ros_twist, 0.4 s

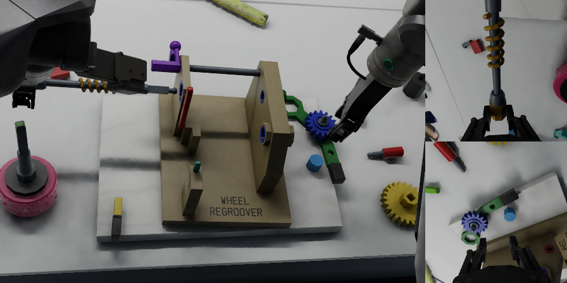R 469 -170 109, 12 7 -99, -86 51 -6, 35. L 521 272 128, 50 15 -85, -87 5 -50, 24. Camera 2 203 750, 55 -23 -81, -12 -97 19

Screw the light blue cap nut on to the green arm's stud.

right_twist: {linear: {x: -0.040, y: 0.030, z: -0.088}, angular: {x: -0.20, y: 0.18, z: 1.41}}
right_gripper: {position: 0.035}
left_twist: {linear: {x: 0.000, y: 0.000, z: 0.000}, angular: {x: 0.00, y: 0.00, z: 0.00}}
left_gripper: {position: 0.000}
